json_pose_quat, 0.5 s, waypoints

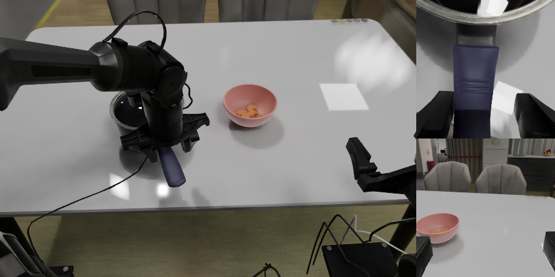R 176 -257 186, 99 16 -6, 16 -99 4, 93. L 251 101 83, 18 5 -98, 35 -94 1, 48. Camera -148 16 548, 68 2 -73, 0 -100 -2
{"right": {"position": [0.176, -0.257, 0.186], "rotation": [0.042, -0.725, -0.072, -0.684], "gripper": 0.093}, "left": {"position": [0.251, 0.101, 0.083], "rotation": [0.010, -0.980, -0.178, -0.092], "gripper": 0.048}}

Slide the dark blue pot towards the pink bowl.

{"left": {"position": [0.250, 0.109, 0.082], "rotation": [0.036, -0.979, -0.175, -0.094]}}
